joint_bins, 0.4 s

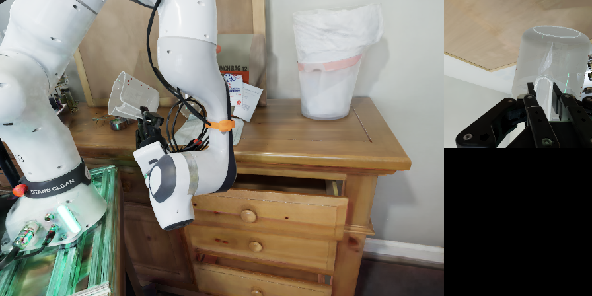R joints 0 45 -21 -148 59 52 100, 211 145 126, -7 86 50, -51 40 -76, 22. Camera 220 -605 356, 24 86 -46, 94 -32 -11

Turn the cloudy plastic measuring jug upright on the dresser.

153 118 107 110 162 140 230 0
